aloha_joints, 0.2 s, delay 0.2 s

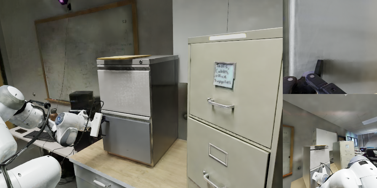R joints 87 49 -51 -118 68 198 -102, 651 286 235, 87 -9 -49, -49 -3 -87, 87. Camera -174 -560 735, 81 54 -23, 55 -83 -5
[1.519, 0.862, -0.896, -2.062, 1.183, 3.448, -1.773, 1.00]

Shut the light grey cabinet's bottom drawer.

[1.482, 0.883, -0.906, -2.019, 1.118, 3.438, -1.723, 1.00]
